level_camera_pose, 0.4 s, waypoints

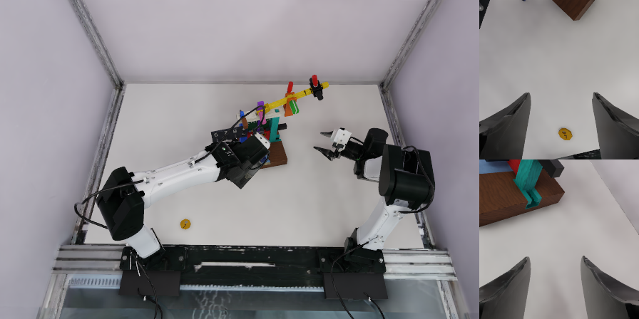R 275 889 576, -84 13 52, 41 -46 79, 50. L -32 835 435, 5 83 56, 74 34 -58, 61. Camera 990, -1 87 49, 100 1 0
R569722394416513552541454579050 L492709359505583556574534442061

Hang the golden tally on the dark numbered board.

R571703389429521567568493573050 L463726337500599515550513414060
